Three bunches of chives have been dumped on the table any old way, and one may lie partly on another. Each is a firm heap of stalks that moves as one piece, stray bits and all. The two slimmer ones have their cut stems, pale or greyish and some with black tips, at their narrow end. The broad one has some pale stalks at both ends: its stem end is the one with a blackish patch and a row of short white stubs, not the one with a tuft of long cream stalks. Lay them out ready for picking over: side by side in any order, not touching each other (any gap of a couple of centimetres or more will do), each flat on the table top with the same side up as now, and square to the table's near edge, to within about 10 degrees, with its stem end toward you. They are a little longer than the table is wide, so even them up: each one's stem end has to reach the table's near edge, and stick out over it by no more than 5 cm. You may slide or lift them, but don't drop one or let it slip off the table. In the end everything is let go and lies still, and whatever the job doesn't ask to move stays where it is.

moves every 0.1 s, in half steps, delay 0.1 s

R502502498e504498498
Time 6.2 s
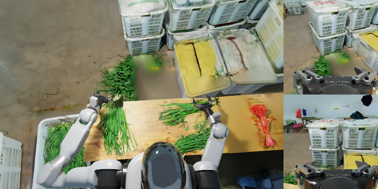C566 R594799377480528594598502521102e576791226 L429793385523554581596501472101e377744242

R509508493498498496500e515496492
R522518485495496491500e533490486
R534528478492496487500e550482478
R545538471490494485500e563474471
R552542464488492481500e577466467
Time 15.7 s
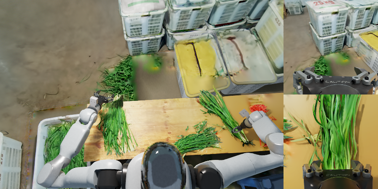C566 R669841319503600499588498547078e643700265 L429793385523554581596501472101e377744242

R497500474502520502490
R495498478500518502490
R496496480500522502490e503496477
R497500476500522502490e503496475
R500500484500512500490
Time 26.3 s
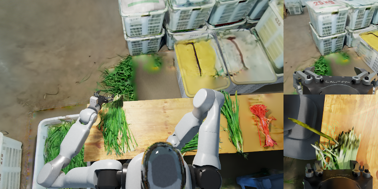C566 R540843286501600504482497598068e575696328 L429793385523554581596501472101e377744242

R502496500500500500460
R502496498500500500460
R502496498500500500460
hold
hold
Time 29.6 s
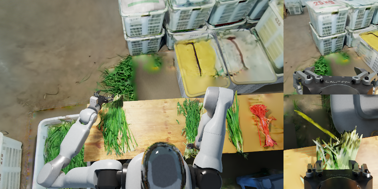C566 R584840289497600501400496509063e581682323 L429793385523554581596501472101e377744242

R553500520502484498490e544488483
R551500520502484500490
R550500518502484500490
R538500516502488500490
R530502513502490500490e523496489
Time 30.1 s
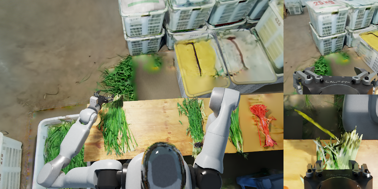C566 R596840292496600500400496494063e586680321 L429793385523554581596501472101e377744242

R527502511502488500490e527494489
R523500511502490500490
R519500510500490500490
R515500508500492500490
R515500508500492500490
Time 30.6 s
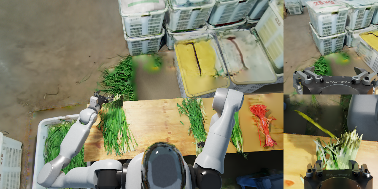C566 R602840294496600501401497486063e589680320 L429793385523554581596501472101e377744242

R515500506500490500490e513496492
R515500506500490500490e515496492
R507500505
R502500504
hold
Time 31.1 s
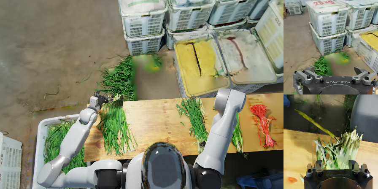C566 R604840294497600500402497481063e591680319 L429793385523554581596501472101e377744242

hold
hold
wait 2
R500502496500506500490
R499504492500512500490
R501506492500508500490
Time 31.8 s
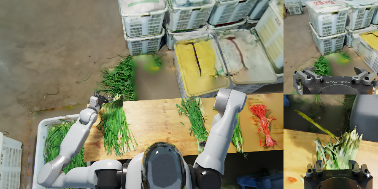C566 R604841295496600501402496482063e591680319 L429793385523554581596501472101e377744242

R503508492
R503506494500502498540
R503504494500502498540
R501502492498500498535
R501502492498500498516
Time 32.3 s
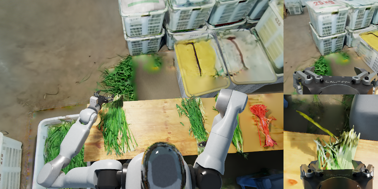C566 R604842295496600501401496485092e592680319 L429793385523554581596501472101e377744242

R501500494
R502500496
hold
hold
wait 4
R499474512 L489508493493510507460
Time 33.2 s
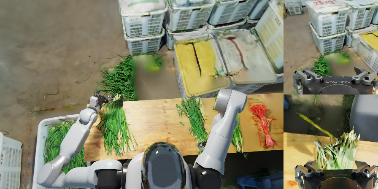C566 R604842294497600501401497485101e592680319 L429793385523554581596501472101e377743243

R501448526 L478518486486520516460
R501454528 L473512493491514513460e474432521
R501456530 L475516489489514513460e478434521
R500446532e496436468 L472524481484520518460
R502458534e505448469 L475512491489514513460
